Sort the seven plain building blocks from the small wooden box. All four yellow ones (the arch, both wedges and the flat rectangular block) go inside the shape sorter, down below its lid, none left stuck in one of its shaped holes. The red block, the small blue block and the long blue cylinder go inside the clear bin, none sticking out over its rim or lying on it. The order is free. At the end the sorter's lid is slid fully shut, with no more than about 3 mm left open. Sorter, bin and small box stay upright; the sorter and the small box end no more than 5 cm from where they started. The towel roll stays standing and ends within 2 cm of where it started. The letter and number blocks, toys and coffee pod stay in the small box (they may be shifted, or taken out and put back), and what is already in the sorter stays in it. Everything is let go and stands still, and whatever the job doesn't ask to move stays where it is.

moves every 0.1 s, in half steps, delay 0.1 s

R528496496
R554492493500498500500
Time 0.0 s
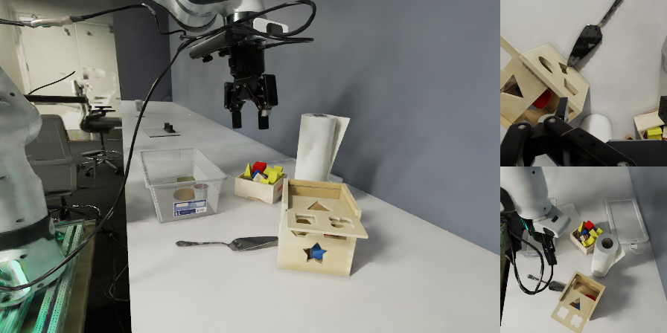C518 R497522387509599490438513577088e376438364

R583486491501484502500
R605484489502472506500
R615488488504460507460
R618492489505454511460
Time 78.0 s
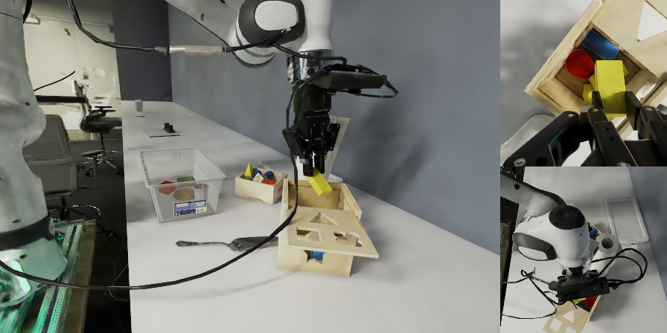C518 R531541371511599487416503446028e408445372

R529600492505500495490
R524598491505500495490
R518588489505502495490
R512576490505502496490
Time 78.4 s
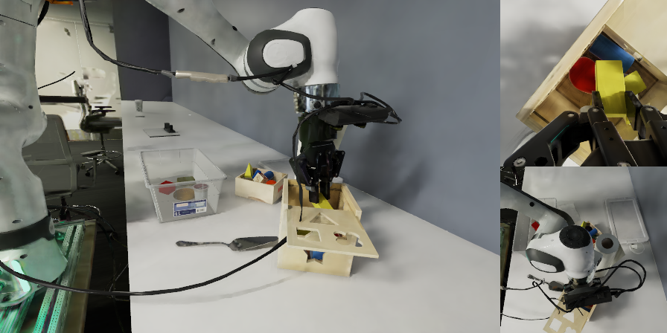C518 R534553370511599487416503445028e414448374

R509550493505502496490
R505528496505500495490
R503510497505500495490
R502502499505500495490
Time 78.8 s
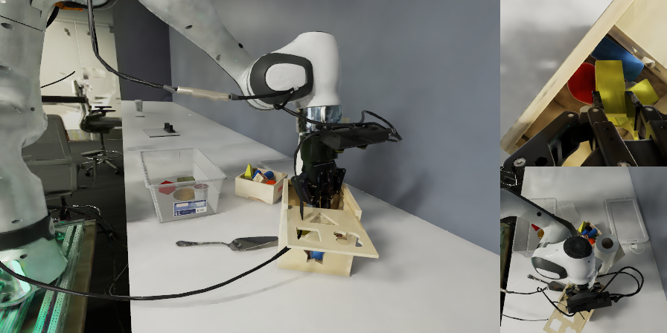C518 R536561369511599487416502445028e418450374

R499502498505502495514
R499502498505502495511
R497502497503502497511
R493502498501500498505
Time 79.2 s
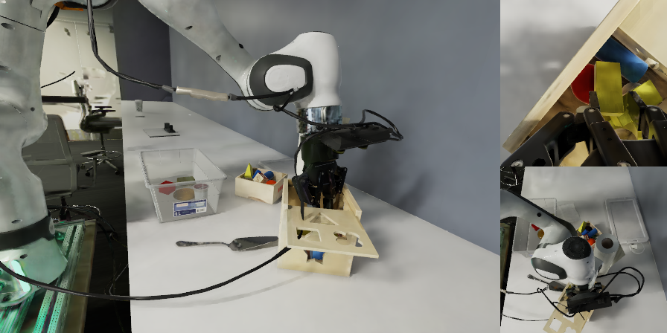C518 R536561369513599489416504446037e418450374

R494500500
R494498502
R495496504
R495494504
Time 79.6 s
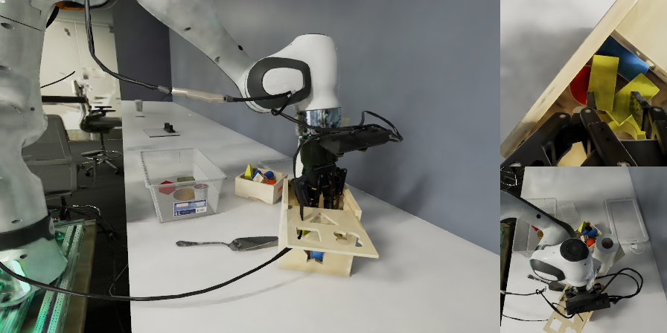C518 R536562369513598489416505446039e418450374

R497496503
hold
hold
R498484501
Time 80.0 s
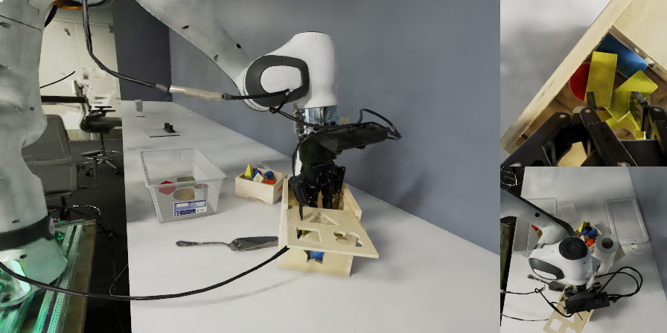C518 R536561369514598489416506446039e417449374

R497468503
R490434507
R482406509
R476386509
